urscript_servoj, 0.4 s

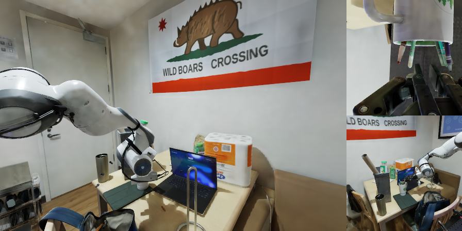R joints -43 42 42 -110 83 141 -144, 706 96 205, 53 79 -31, -83 55 0, 18. Camera 211 -619 582, 75 66 -12, 66 -75 -2
servoj([-0.7499, 0.7281, 0.7275, -1.9244, 1.4486, 2.4552, -2.5186])
rq_move(203)

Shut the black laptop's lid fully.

servoj([-0.7564, 0.6862, 0.7326, -1.9253, 1.4357, 2.4429, -2.4673])
rq_move(206)
